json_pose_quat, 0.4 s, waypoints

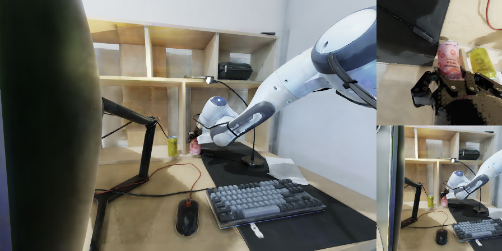R 889 213 115, 71 13 -69, -18 98 1, 61. Camera 126 382 338, 97 -16 -16, -16 -99 0
{"arm": {"position": [0.889, 0.213, 0.115], "rotation": [0.389, -0.080, 0.917, 0.039], "gripper": 0.061}}

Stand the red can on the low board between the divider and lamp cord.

{"arm": {"position": [0.910, 0.220, 0.109], "rotation": [0.397, -0.082, 0.913, 0.037], "gripper": 0.062}}
